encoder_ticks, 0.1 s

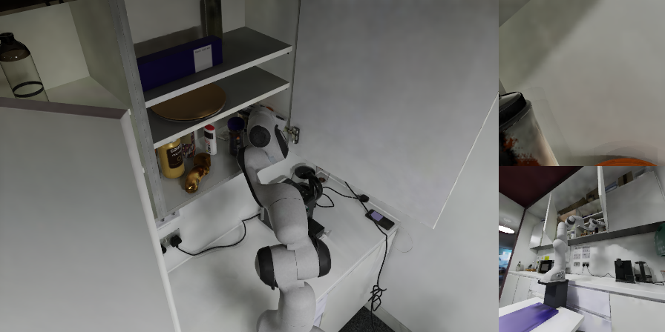R joints -65 -4 31 -88 -26 159 95, 565 -349 820, 71 -67 -22, -70 -62 -36, 0. Camera -359 496 1584, 58 -49 -64, -65 -76 0
1313,2005,2402,1052,1750,3859,3132,0

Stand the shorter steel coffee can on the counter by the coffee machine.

1320,2064,2418,1123,1723,3824,3151,0
